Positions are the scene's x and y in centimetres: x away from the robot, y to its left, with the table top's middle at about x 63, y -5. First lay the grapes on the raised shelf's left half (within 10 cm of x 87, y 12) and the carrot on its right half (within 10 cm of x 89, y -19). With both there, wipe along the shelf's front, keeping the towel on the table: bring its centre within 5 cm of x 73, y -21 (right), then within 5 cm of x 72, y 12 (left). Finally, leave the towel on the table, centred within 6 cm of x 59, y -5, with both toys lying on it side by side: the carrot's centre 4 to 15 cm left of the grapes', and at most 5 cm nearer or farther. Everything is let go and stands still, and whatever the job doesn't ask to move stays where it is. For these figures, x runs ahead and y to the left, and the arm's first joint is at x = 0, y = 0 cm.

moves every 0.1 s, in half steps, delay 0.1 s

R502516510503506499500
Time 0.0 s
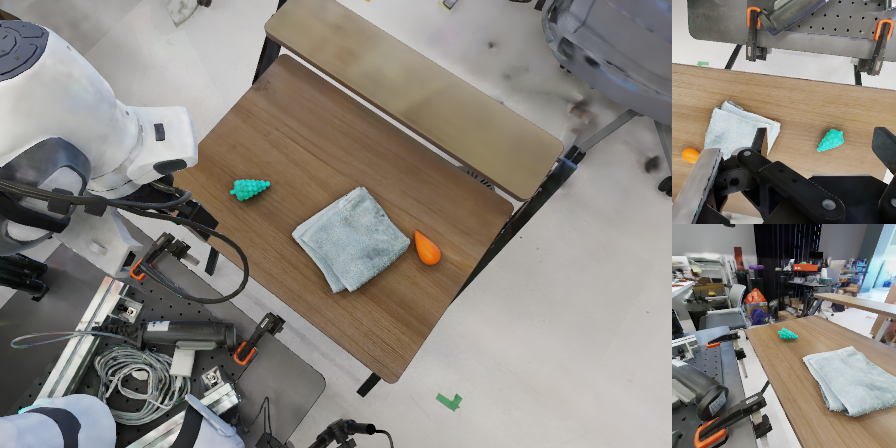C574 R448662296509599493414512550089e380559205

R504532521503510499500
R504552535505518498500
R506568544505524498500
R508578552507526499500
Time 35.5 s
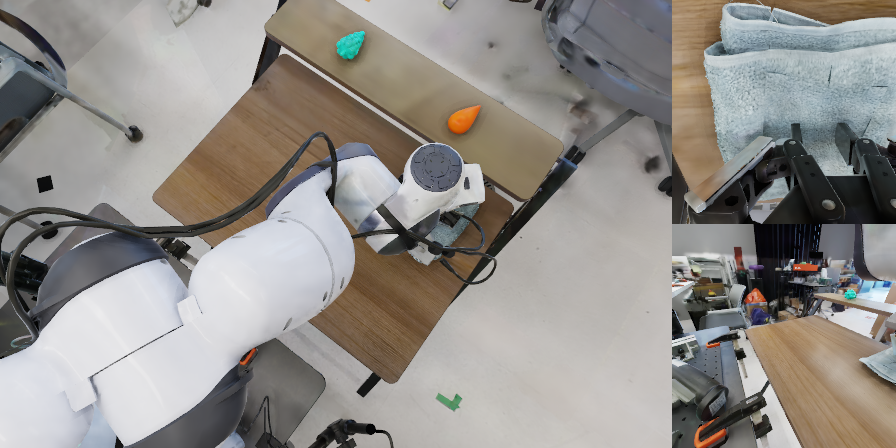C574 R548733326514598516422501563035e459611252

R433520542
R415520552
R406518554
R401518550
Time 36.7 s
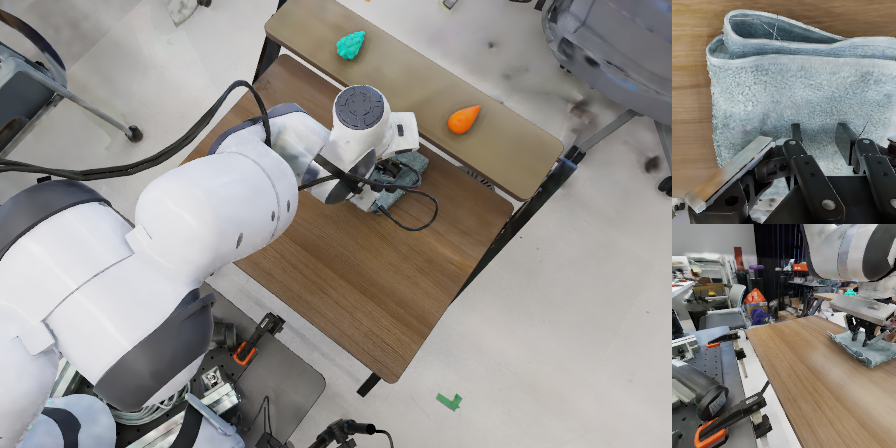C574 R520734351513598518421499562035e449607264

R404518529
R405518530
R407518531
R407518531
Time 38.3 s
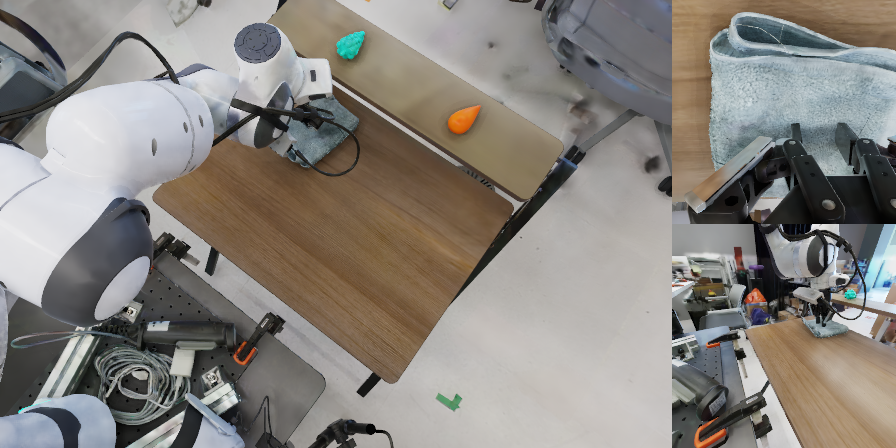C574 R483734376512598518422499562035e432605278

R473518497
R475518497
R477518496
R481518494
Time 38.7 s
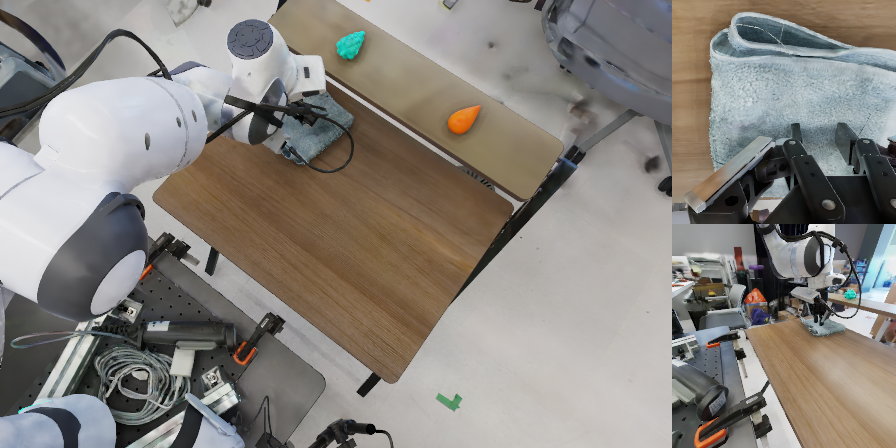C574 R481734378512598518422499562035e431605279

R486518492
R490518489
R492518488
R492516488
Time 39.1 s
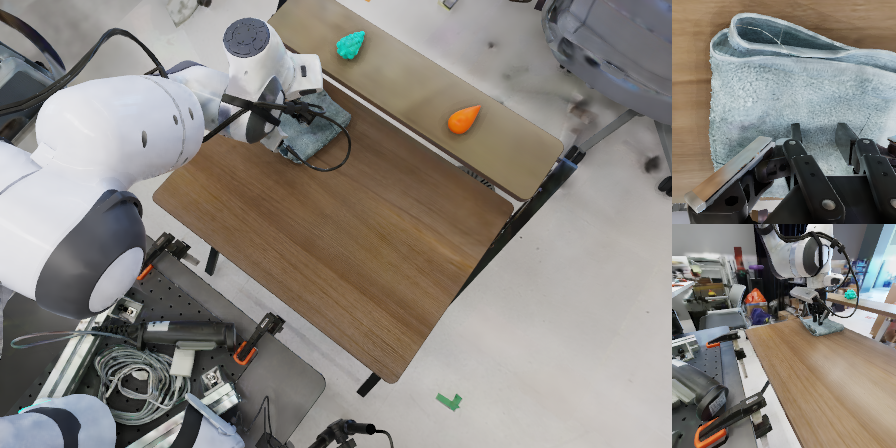C574 R480734378512598518422498562035e431605279

R492516488
R492516488
R492516488
R492516488
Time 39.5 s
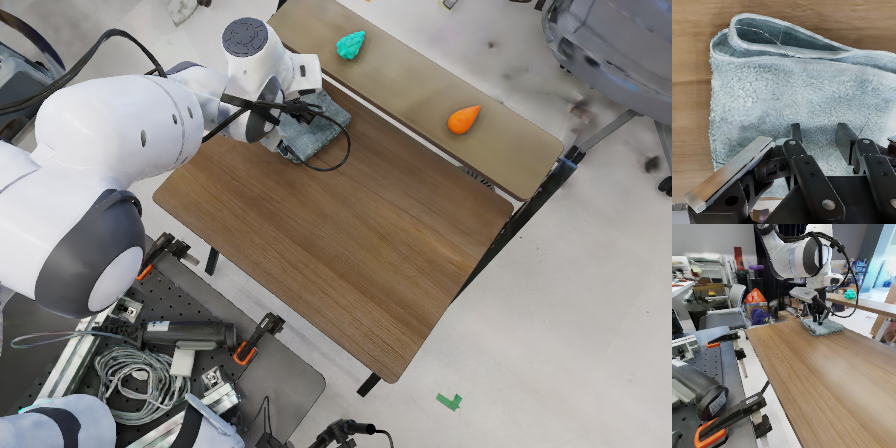C574 R480734378513598518422499563035e431605279

R492516488
R492516488
R492516488
R492516488
R496516474
R500514461
R504512436
R509510412
R515510388
R518510372
R516510367
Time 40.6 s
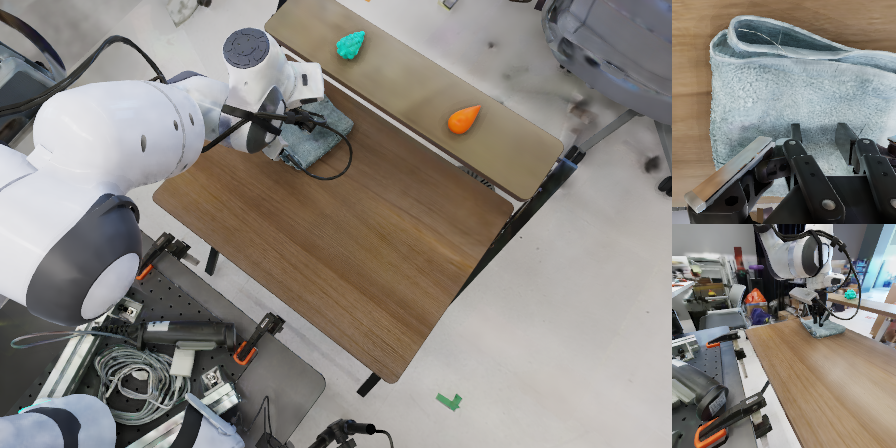C574 R482734373514597518423499564035e431602277

R512510365
R508510365
R505510366
R505510366495496502500
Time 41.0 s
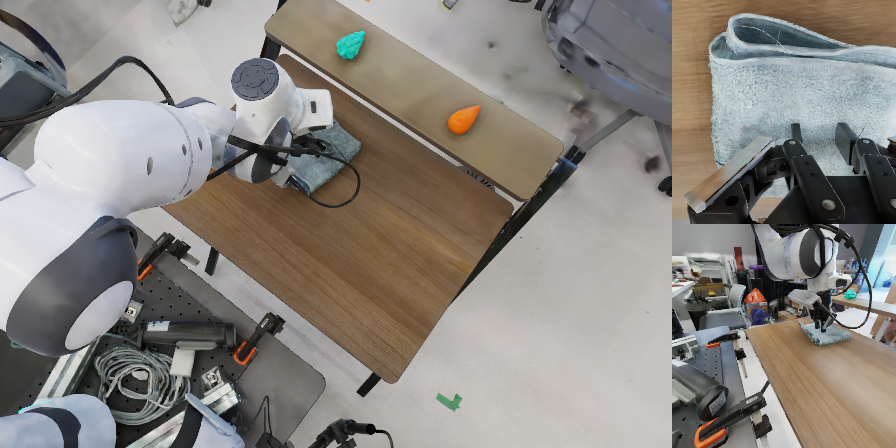C574 R486734359514597518423499564035e434597271

R505510366495496502500
R504508368
R502508369
R500508373
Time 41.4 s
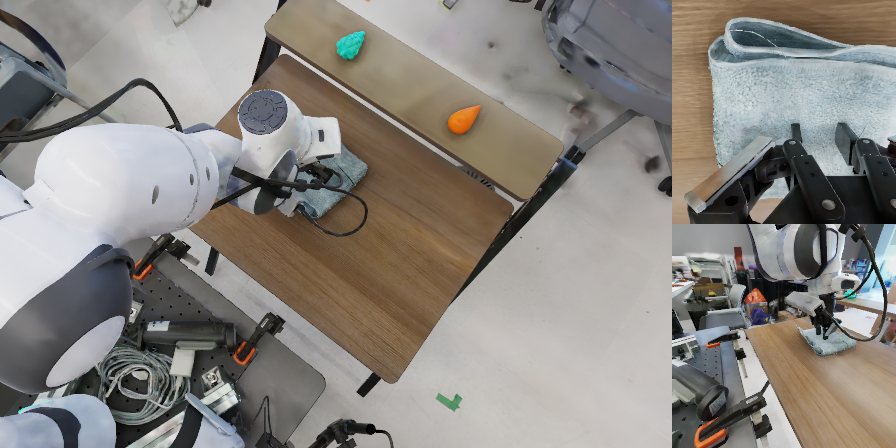C574 R489734346514598517423500564035e436592266

R497508374
R496506376
R496504382
R491504404
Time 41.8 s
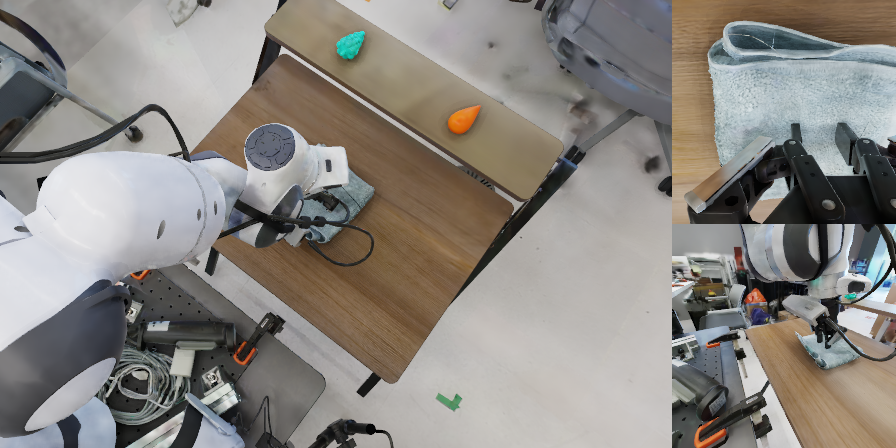C574 R493734330514598517423500564035e437588259

R486464424
R483424440
R482424457
R486432467
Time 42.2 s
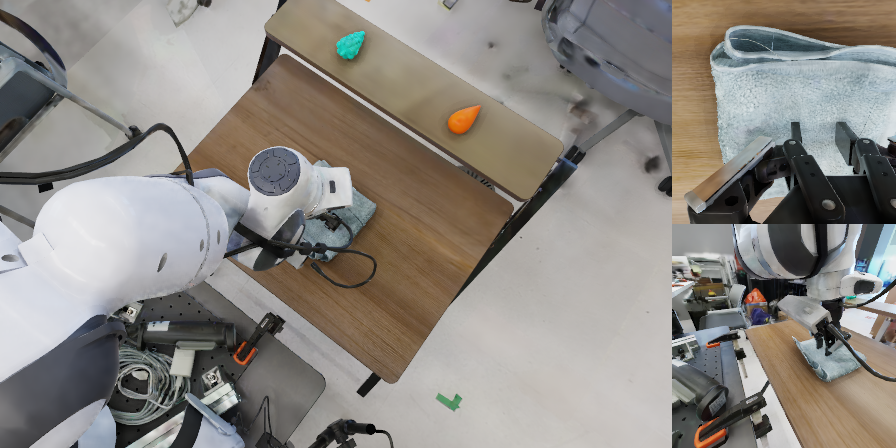C574 R493732323513598516423500564035e438585255

R486450476
R485466480
R486476483
R489478484
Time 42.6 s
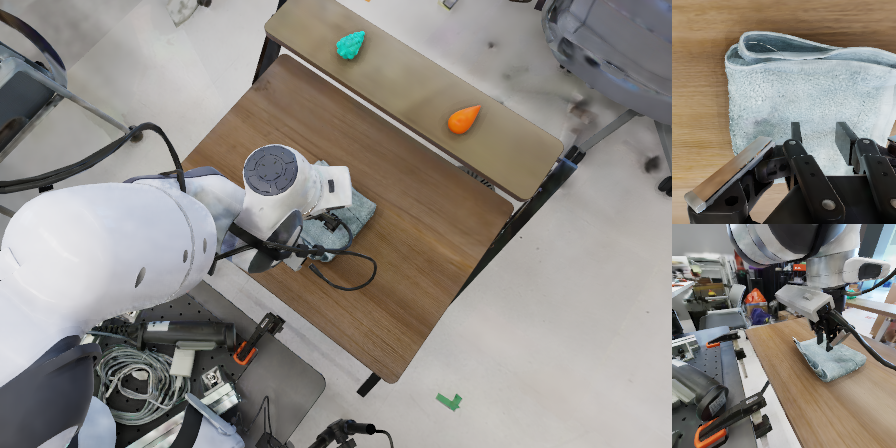C574 R493727322513598516423500564035e436581251

R493478486
R496482489
R498488495
R498494499
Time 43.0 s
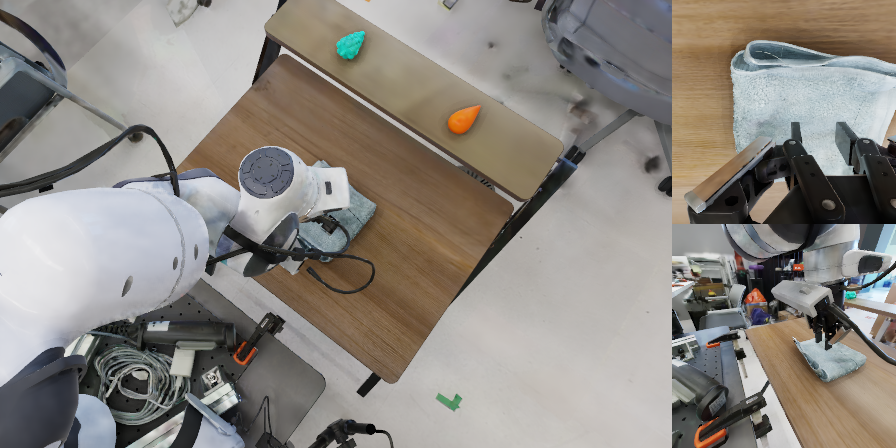C574 R492725320513598516422500563035e435579249

hold
R501504503
R503506503
R503504503
R503504503
R503504503
R503504503
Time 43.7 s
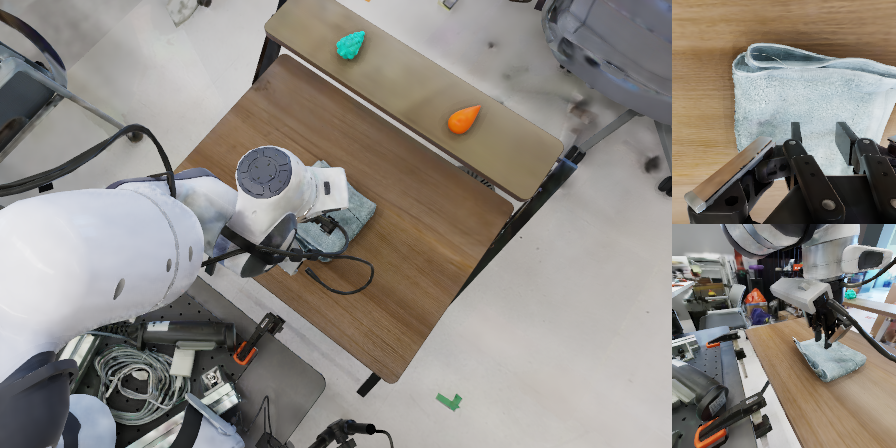C574 R491724319513598516422500563035e434578249

R503504503
R503504503
R507498523501500498540
R510490542503500499540
R516480566503500497540
R517472584503500497540
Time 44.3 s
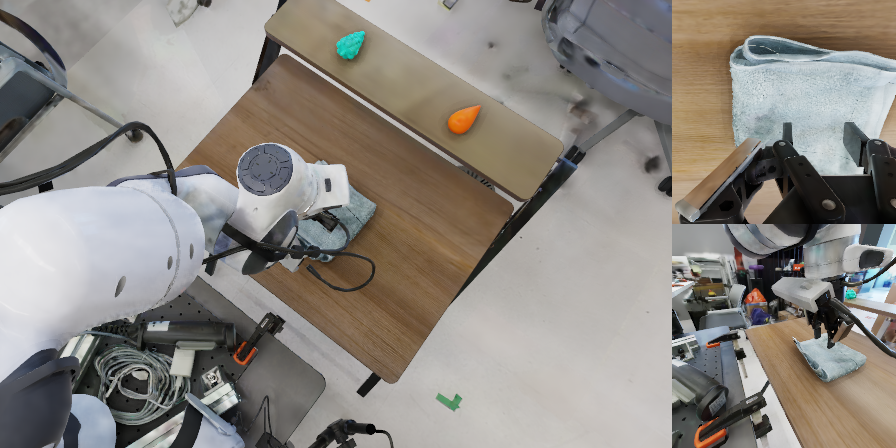C574 R492722323513598517422500563059e434579250

R519470594503500497530
R521470599503500497521
R521470599503502499511
R524472598503502499500
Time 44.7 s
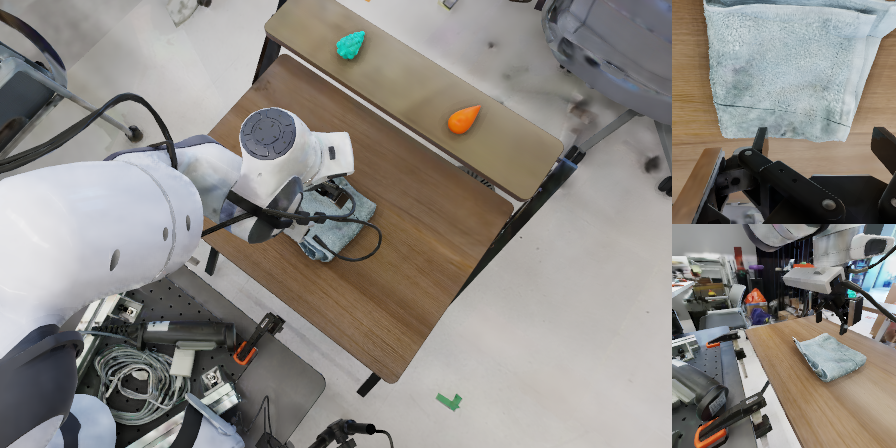C574 R494717336515597519420500560089e434580253

R524474598
R527474597503504497500
R526474599503504497500
R526476599503504497500
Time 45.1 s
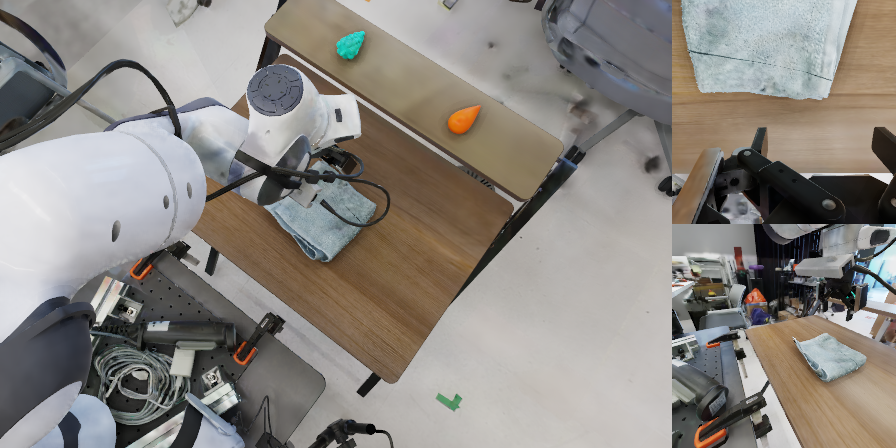C574 R497711349515597521420500559089e434583257

R526476599503504497500
R526474599
R527474602503504497500
R527474602503502497500
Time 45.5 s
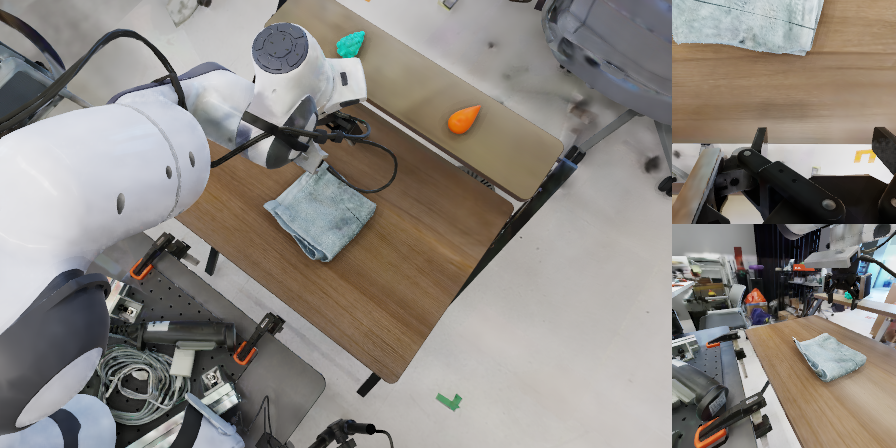C574 R499707361516596522419500559089e434586261

R529476603
R529476603503504497500
R529476603503504497500
R528476604506504496500
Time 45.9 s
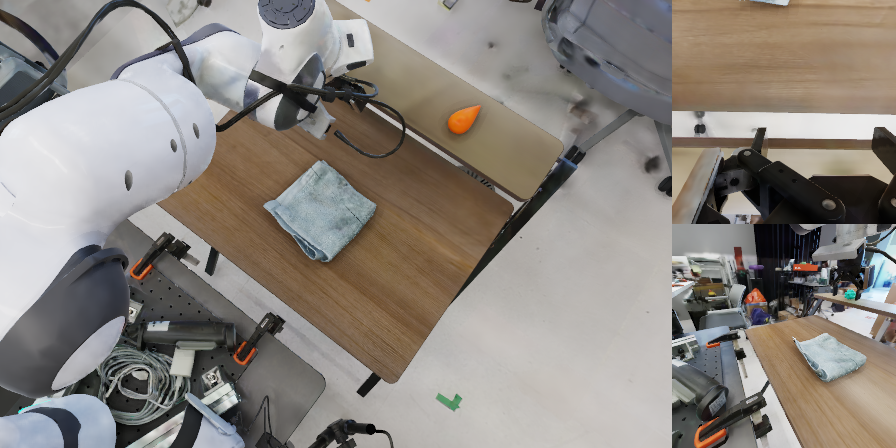C574 R502700376517595524418500557089e435593266

R528480598503504497500
R526484588503504497500
R524488579503504497500
R520494557503504497500
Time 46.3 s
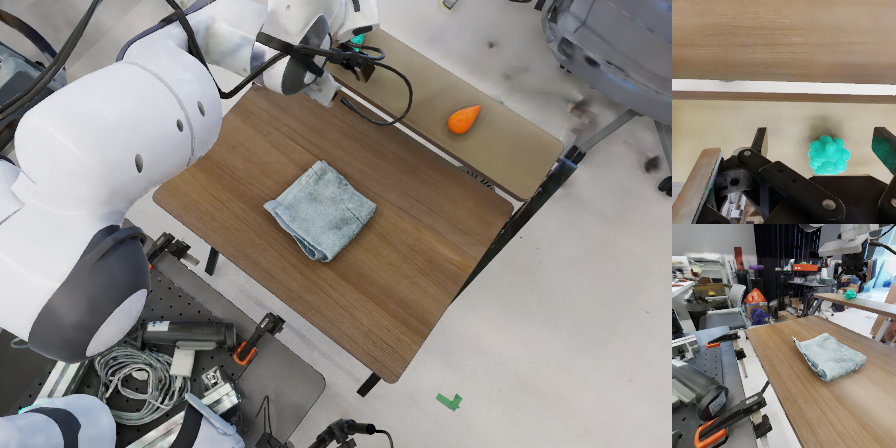C574 R505696387518595526418500557089e436599271

R517498549
R516498542
R515496540
R511496538
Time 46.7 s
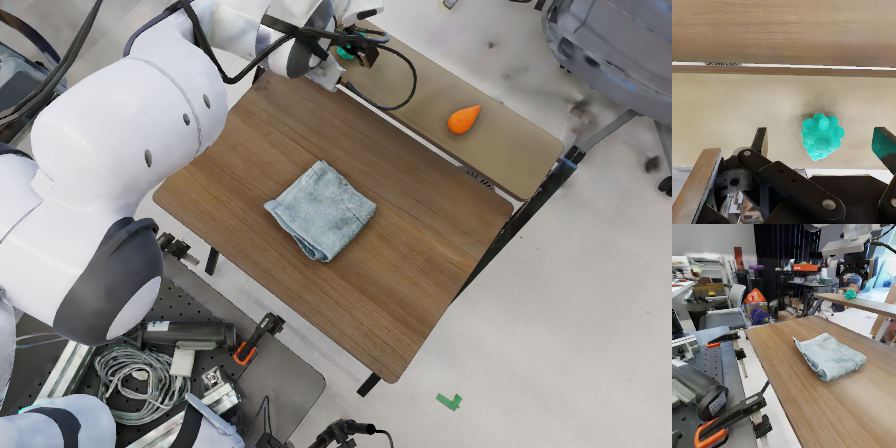C574 R506695392518595527418500557089e436605274

R510496535
R509498533
R510498531
R510498531502502496500
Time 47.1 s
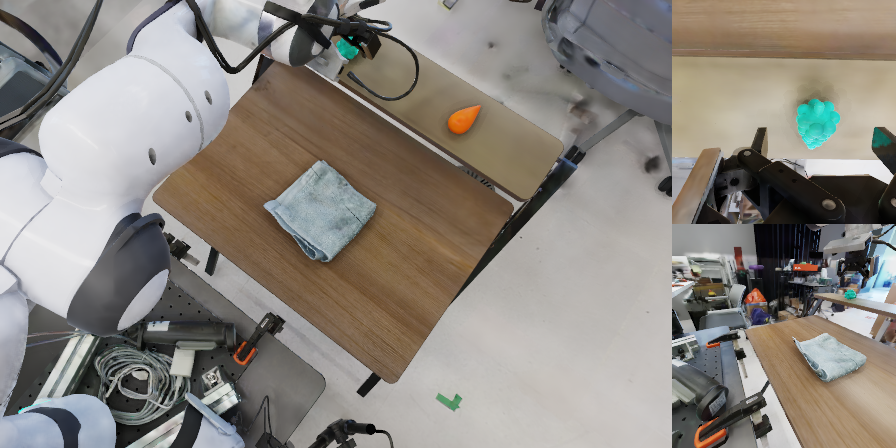C574 R507694395518595527418499557089e437608276

R508500526
R507504518
R505506513
R507504510
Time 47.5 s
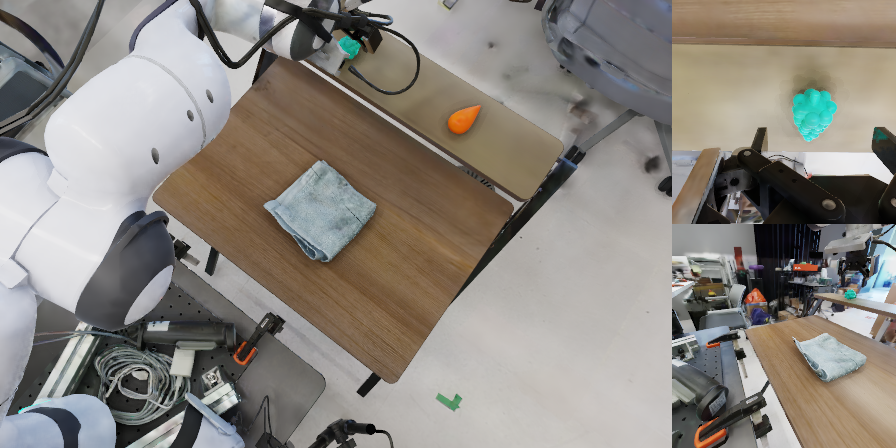C574 R507693398518594528418499557089e437610277

R505504509
R506504507
R504504506
R505504504
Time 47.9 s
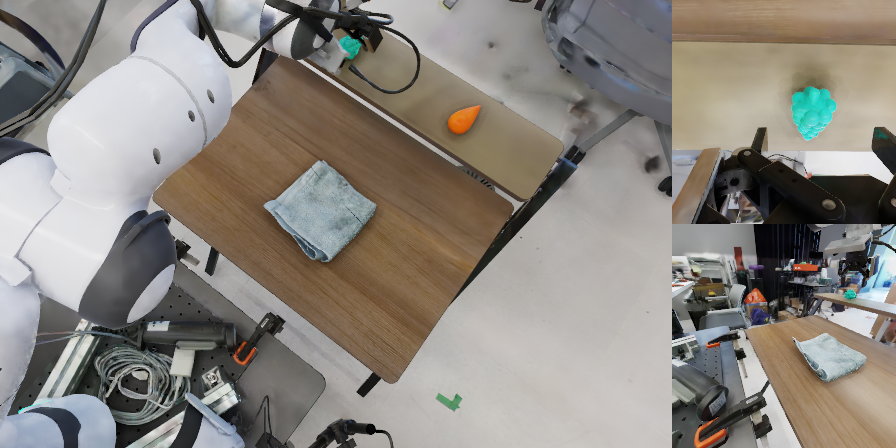C574 R508693398519594528418499557089e437611278

R504502500
R505500498
R503498497
R502498496
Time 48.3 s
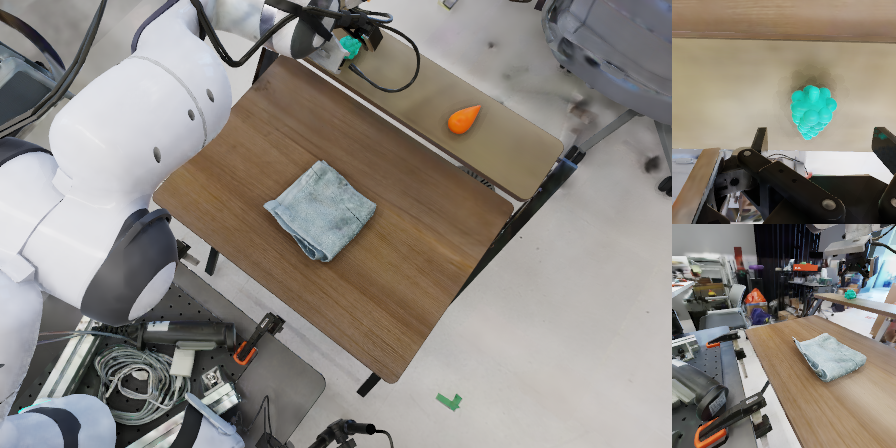C574 R508694399519594528418500557089e436612279

hold
hold
hold
R500514496
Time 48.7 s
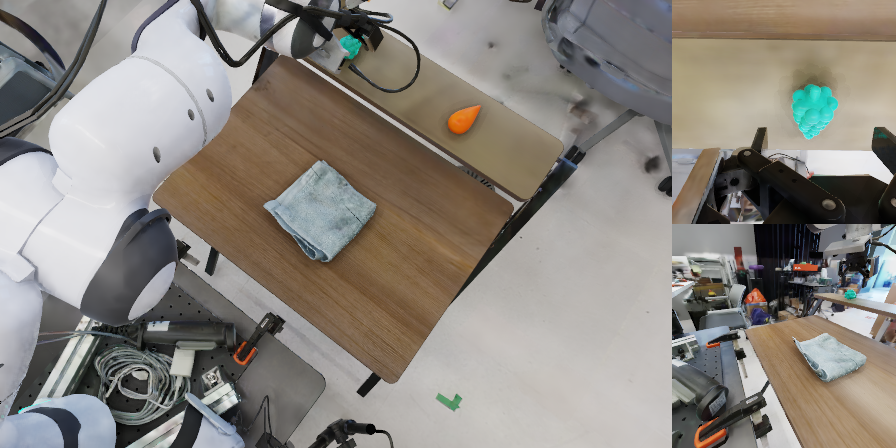C574 R508694399520594528418500558089e436613279

R498528495500498500500
R498528495
R498534495500496500500
R499532497
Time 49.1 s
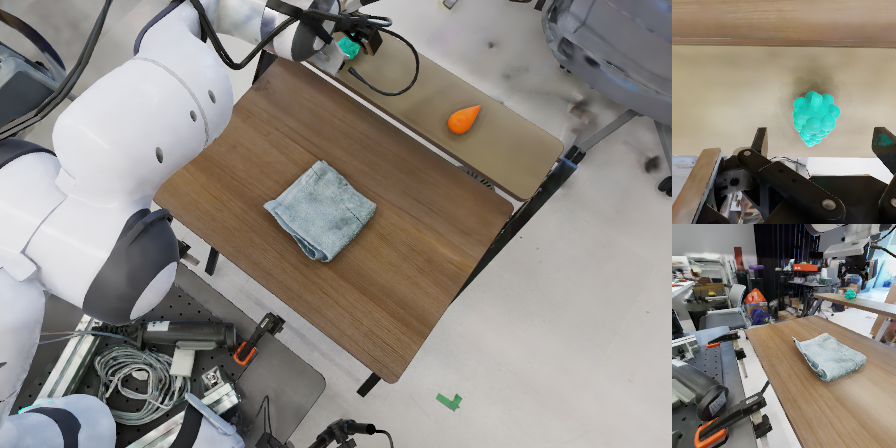C574 R508697398519595526418500558089e437614279

R500530500
R502526501
R503524503503496497500
R505522504505496498500
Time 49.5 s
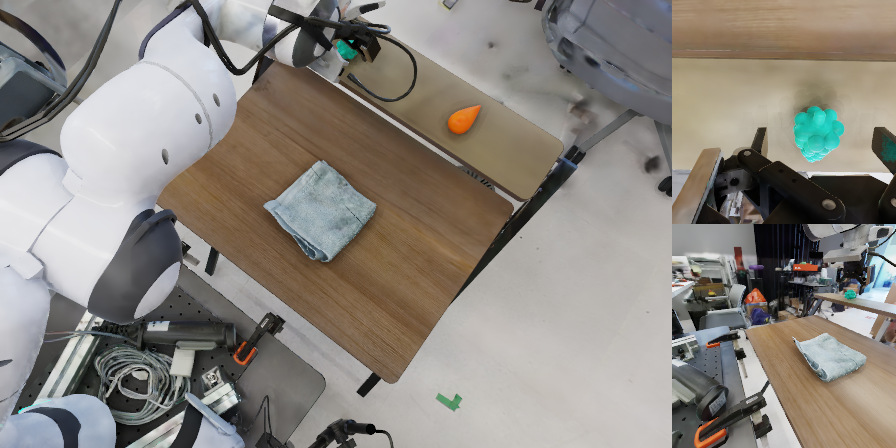C574 R507701397518595525418500558089e437615279

R504516506505496498500
R504514506505496498500
R504514506505496498500
R504510506505496498500
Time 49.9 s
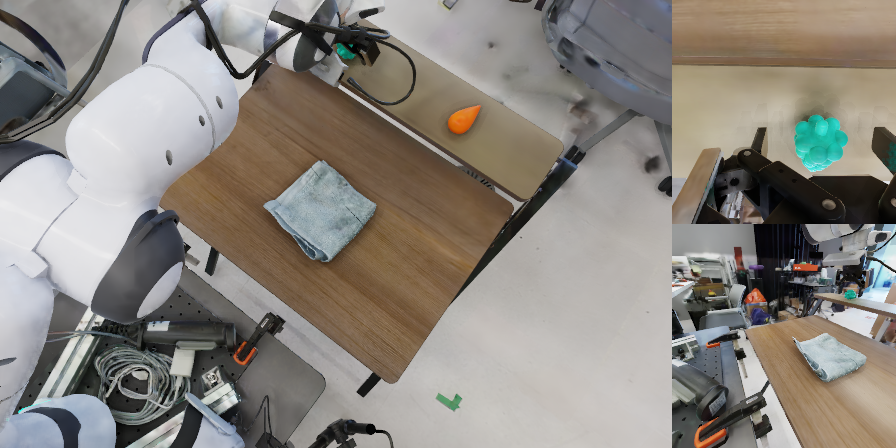C574 R507703397518595525418500558089e437616280

R506508507505496498500
R506506507505496498460
R506504507506496496460
R506502507506496496460
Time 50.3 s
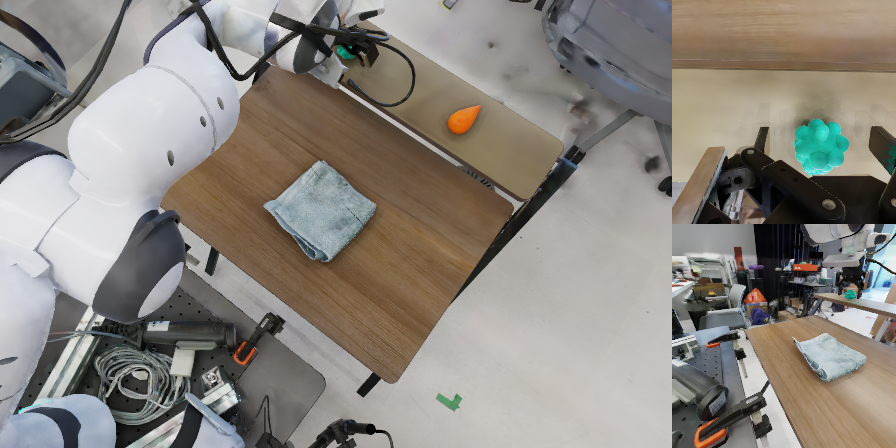C574 R507704397518595525418500558075e437616280

R506502507506496496460
R503504503503496497460
R500502500503496499460
R501502498500496500460
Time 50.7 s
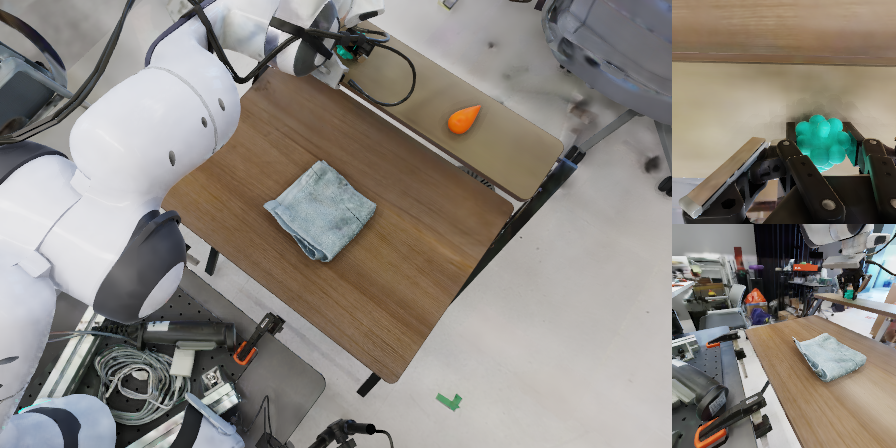C574 R508704398519594527418500557042e437617280

R500502496499498502460
R498502495499500502460
R497502497499500502460
R497502497
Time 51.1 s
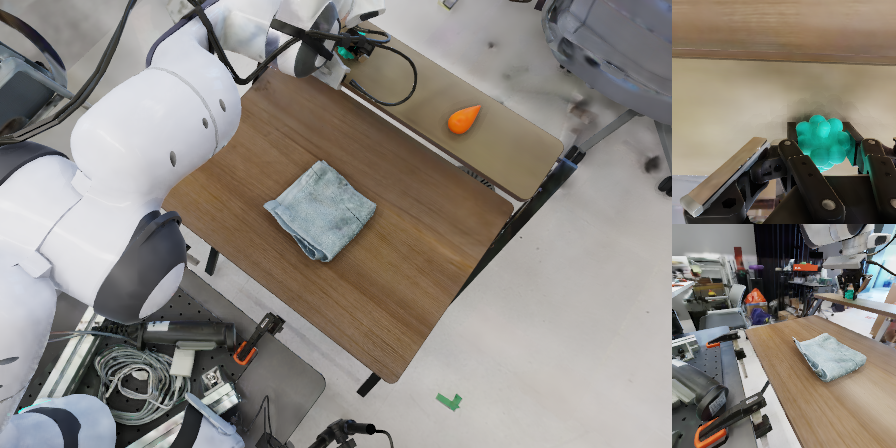C574 R508704398519594528417501556042e437616279

R497500497
R496500498
R496500498
R496500498
R496500498
R493482492
R490462489
R488442468499492502490
R485424450497486501490
R488430424497480501490
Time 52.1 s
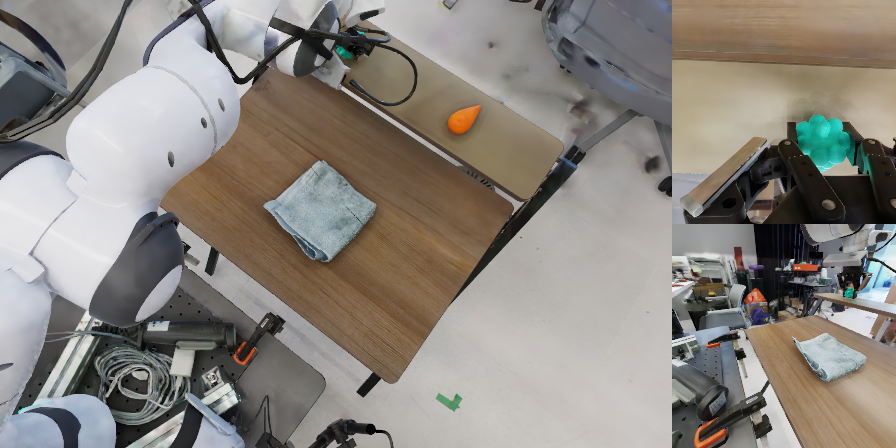C574 R507700396518594528416500554042e438611277

R489444407497478501490
R488468398497478501490
R487488396499478502490
R485502397499478502490
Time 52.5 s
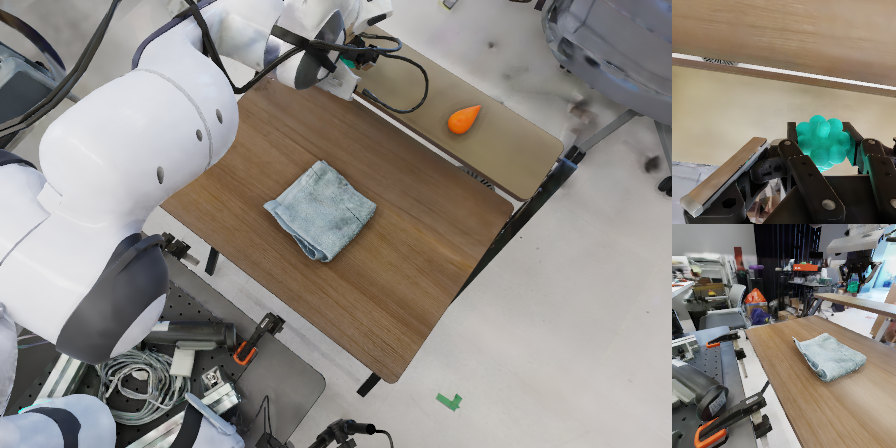C574 R508696385515595527410501545042e439600269

R486508399500478500490
R487510402502478501490
R490510406502478501490
R492508406502478501490
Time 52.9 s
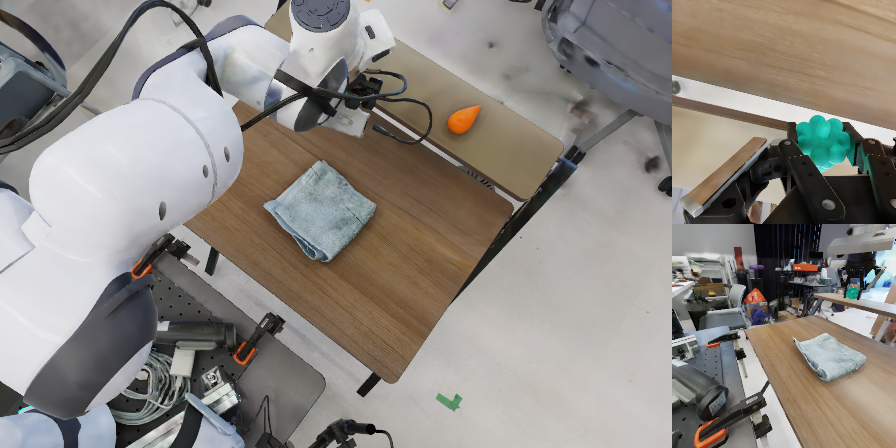C574 R506700370510596526406501533042e441592261

R494508410503478499490
R495510412503478499490
R496510415503478499490
R498512416503480499490
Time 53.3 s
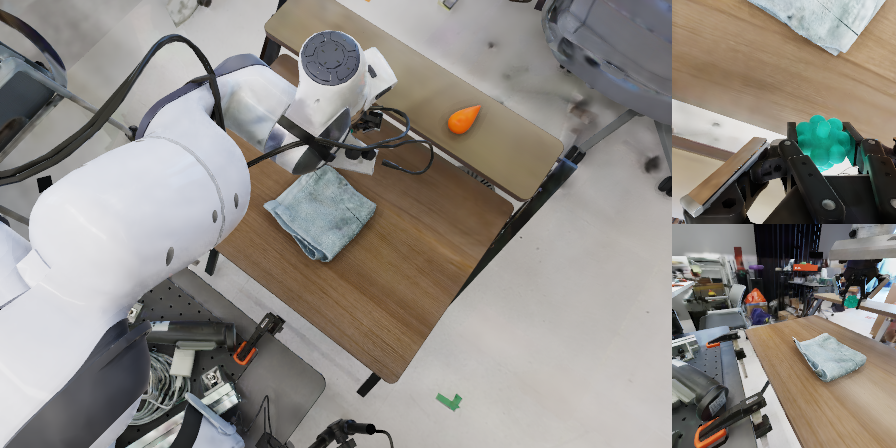C574 R505705355506596526402500521042e443588252

R502512418503480499490
R504512418503480499490
R504510418503480499490
R505512421503480497490
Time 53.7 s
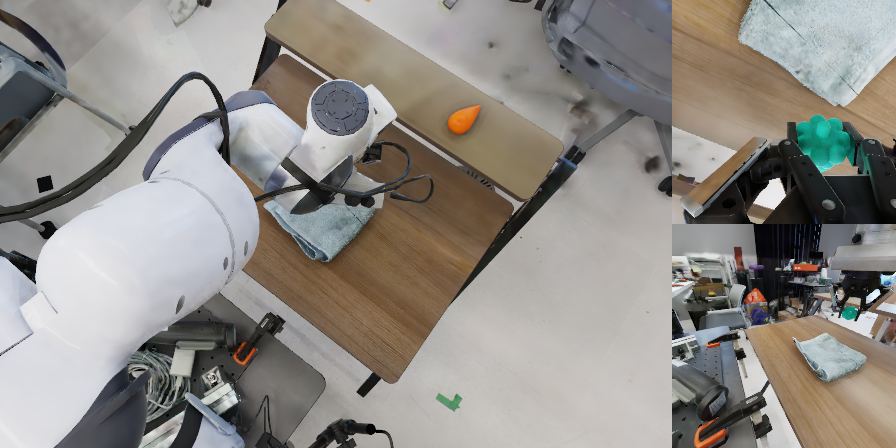C574 R504710341501597525400499508042e444585245

R506514424502480496490
R509520427502480496490
R509524432503480497490
R511530441503482497490
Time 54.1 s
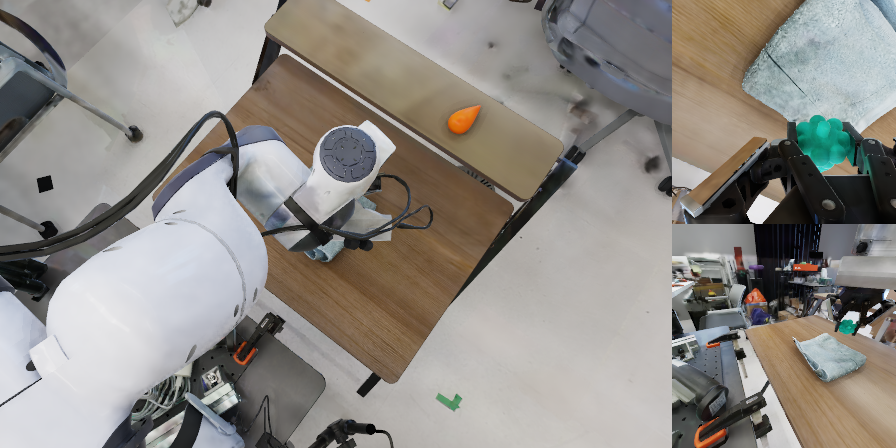C574 R503716327498597523400498496042e446584239

R513530456503484497490
R517520477504490495490
R518522495504492495490
R521522503504494495490
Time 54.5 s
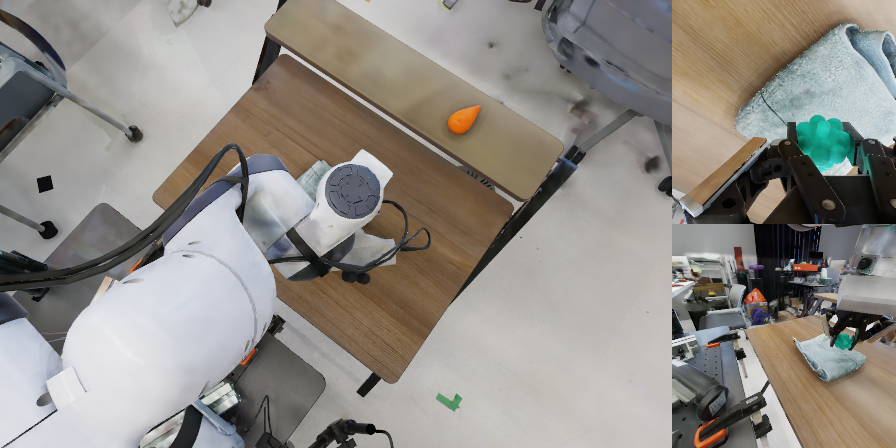C574 R502722318495597522401498487042e448584235

R524524506504496495490
R527516508504500495490
R530516507505502494490
R532514508505502494490
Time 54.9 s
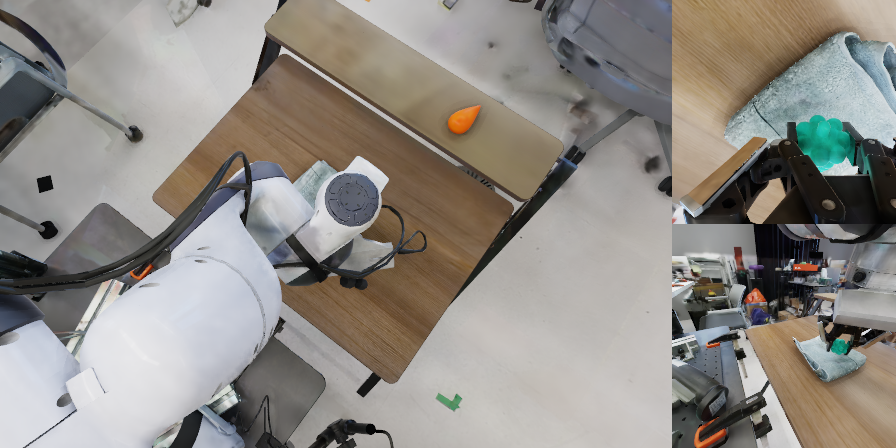C574 R501726317493597522401497484042e450586235

R532514508503502493490
R531514509502502495490
R533514510502502495490
R534516513503502493490
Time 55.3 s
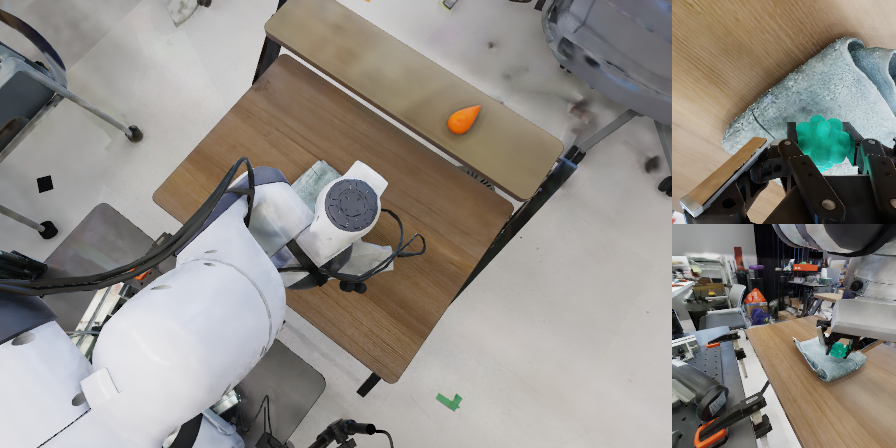C574 R500728316493597522401497484042e451587235

R535512516503502493490
R535506516503502493490
R535502516503502493490
R535498516503502493490
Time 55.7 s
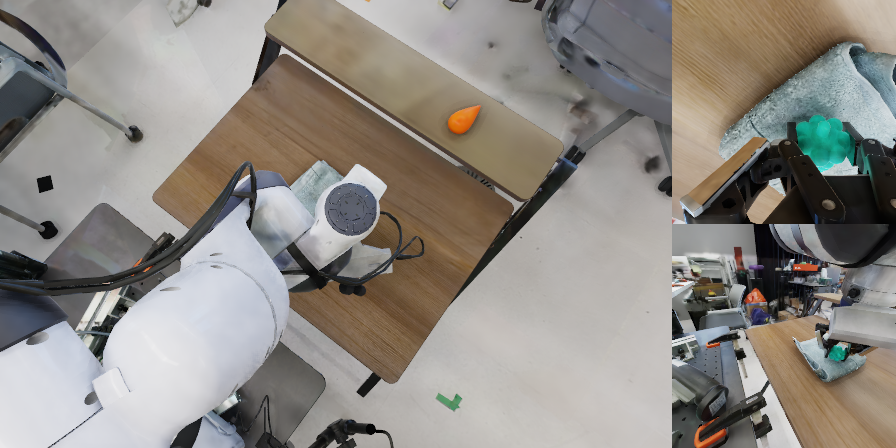C574 R500730316493597523401497484042e452588235

R535498516503502493520
R535498516502502495520
R528500515502502495520
R521502512502502496513
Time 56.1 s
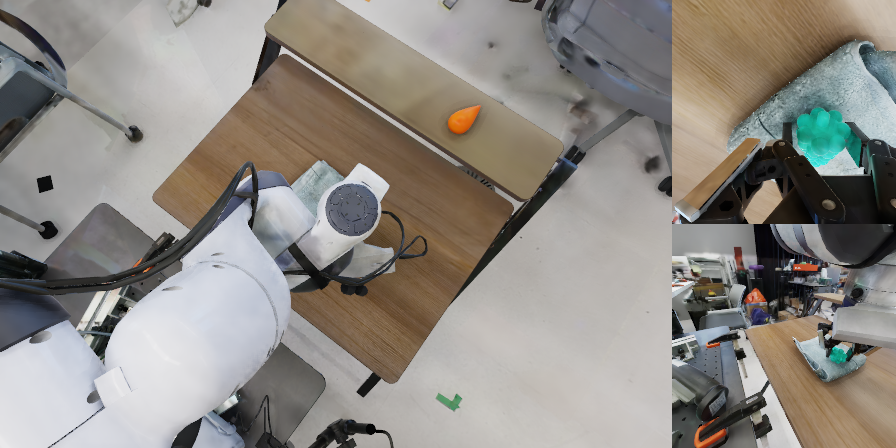C574 R503730317495597524401499484054e452589236

R511502509
R503502503
hold
hold
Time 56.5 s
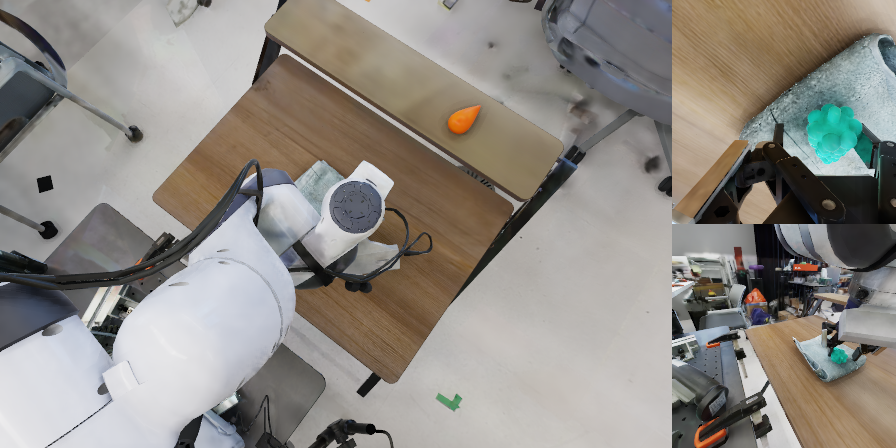C574 R505730318496597524401500484062e453590237

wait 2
R498480499
R498460499
R506432505500510500528
R513408510502520501528
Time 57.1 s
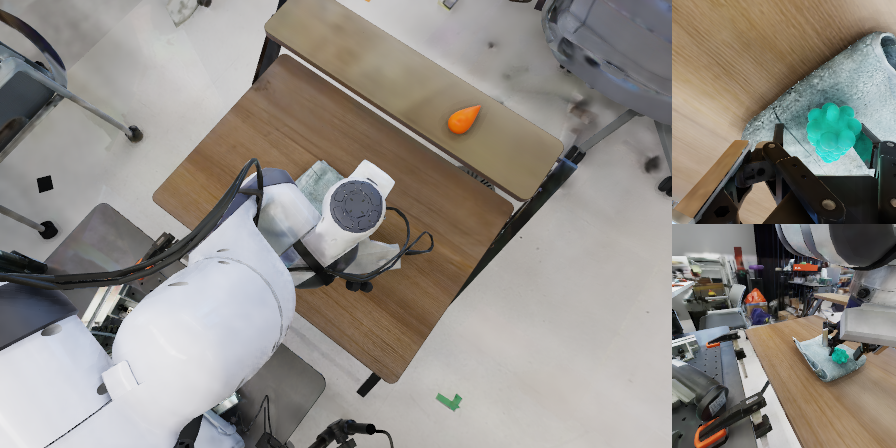C574 R506728319498597525401502485065e451589237

R527404519501528503524
R537412525503534503514
R544430533502536505500
R548446539502538505500
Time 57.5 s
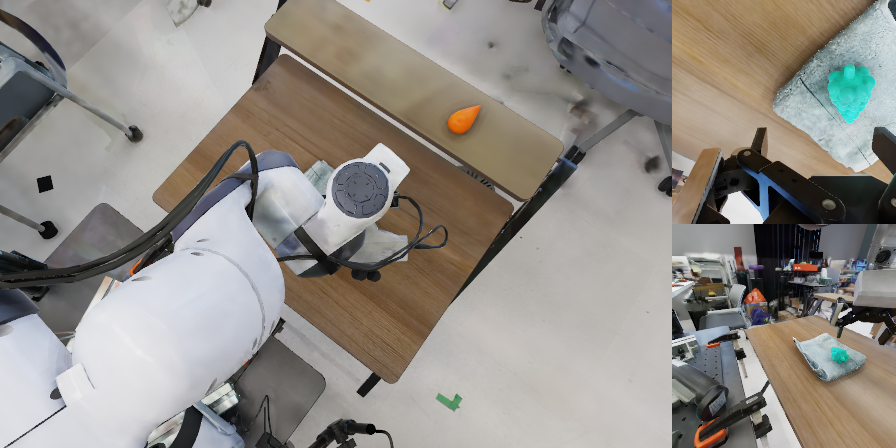C574 R514715324504596528400505501089e448585237

R551458543501538507500
R556464547501538507500
R559470550503538508500
R562476552504538506500
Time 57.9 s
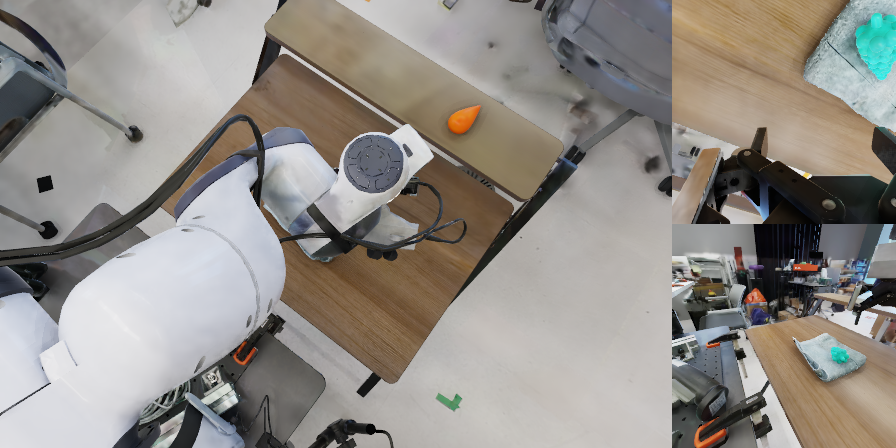C574 R522709330510595528402505517089e447585240

R564480553504538506500
R566484554506538507500
R567482556506538507500
R568482554505538509500
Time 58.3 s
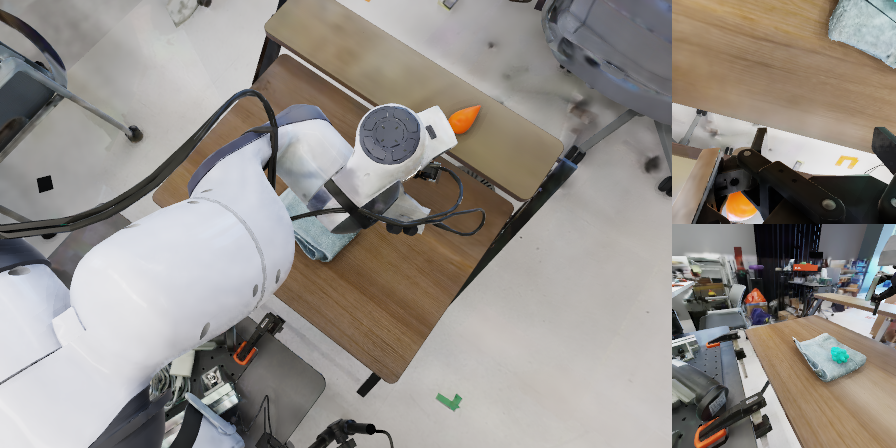C574 R533704338517594529408505538089e448590247

R568482554503538508500
R569482557504538506500
R571484558504538506500
R571484558506538507500
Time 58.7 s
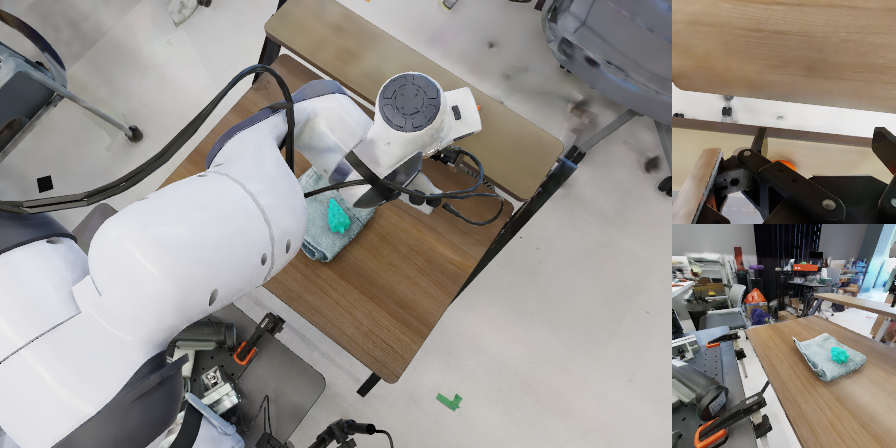C574 R542700345523593528415505553089e449594252

R550494540503526508500
R547496536503524508500
R544498533503524508500
R545496531504524506500
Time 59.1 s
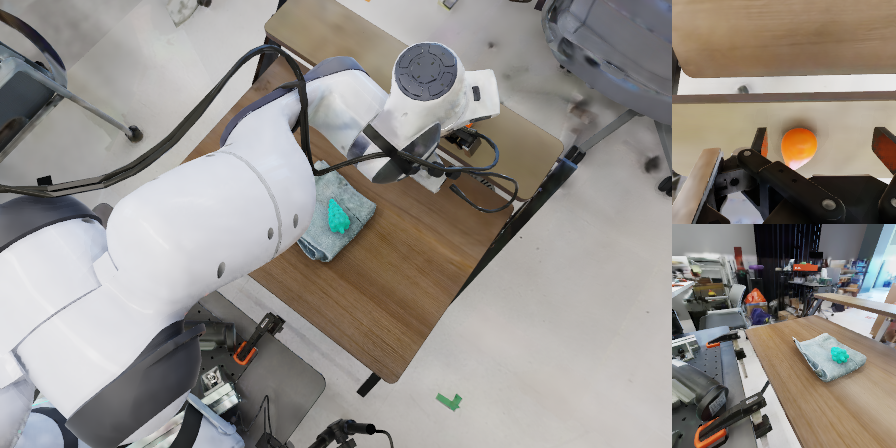C574 R552696352527592527424503565089e450602258

R531500525501518507500
R525502522501516507500
R522504519501514507500
R521504516501514507500
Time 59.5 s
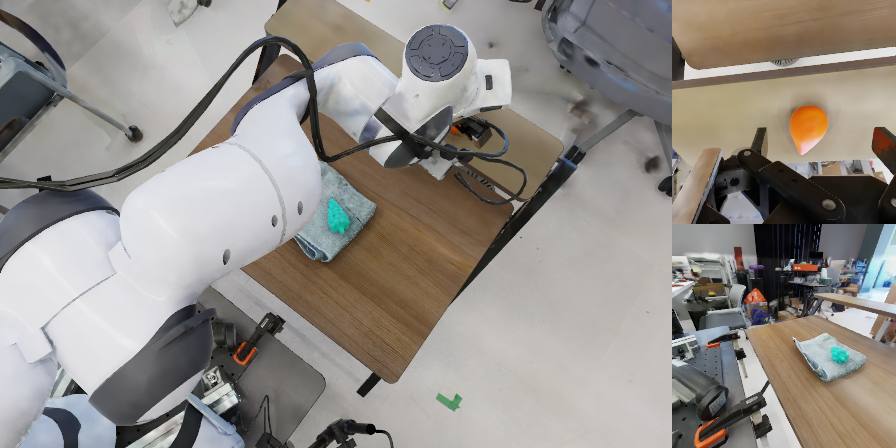C574 R556695356530592526430503571089e451608262

R518504513501512507500
R517504510501512507500
R516506509500512509500
R514506508500510509500
